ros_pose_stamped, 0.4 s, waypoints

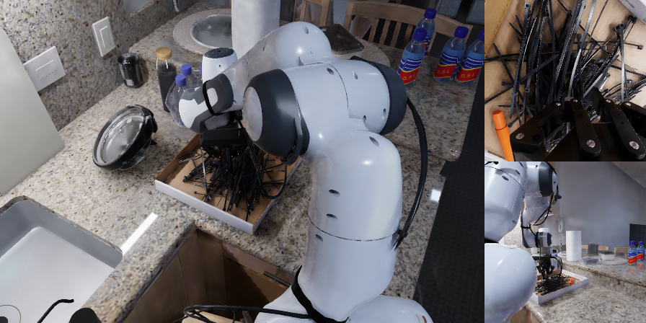R 507 335 66, -2 -1 -100, -34 94 0, 22. Camera -244 78 871, 68 19 -71, 26 -96 0
pose: {position: {x: 0.5065, y: 0.3354, z: 0.0661}, orientation: {x: 0.171, y: -0.985, z: 0.001, w: 0.013}}
gripper: {position: 0.0223}

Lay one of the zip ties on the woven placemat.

pose: {position: {x: 0.5071, y: 0.3327, z: 0.0661}, orientation: {x: 0.167, y: -0.986, z: -0.001, w: 0.001}}
gripper: {position: 0.0219}
